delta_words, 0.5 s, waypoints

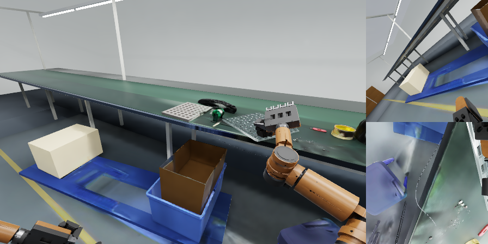R 454 390 780, 30 91 28, -78 40 -48, 9, tips -95 -83 138, -81 -92 137, -53 -102 133, -36 -90 44, -19 -109 34. L -498 712 491, -27 38 88, 96 7 26, 151, tips -94 46 167, -183 208 115, -159 232 111, -37 90 42, -18 109 35. Base. Camera 420, 0 39 92, 100 1 0

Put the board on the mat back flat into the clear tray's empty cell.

R left 3 away 6 cw 2 close 1t501501501i500500500m500499500r500500500l500500500 L right 0t500500500i500500500m500500500r500500500 B500500500
